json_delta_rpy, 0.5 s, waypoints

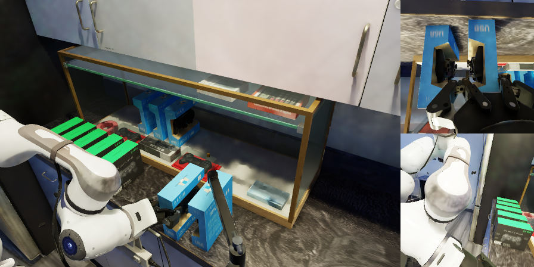R 348 -389 122, 75 -44 -49, 51 86 1, 55. Camera -252 -552 793, 83 8 -56, 6 -100 -6

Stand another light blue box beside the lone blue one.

{"arm": {"position": {"x": 11.0, "y": -19.0, "z": 15.6}, "rotation": {"roll": -1.3, "pitch": -1.7, "yaw": -0.3}, "grip": 0.17}}
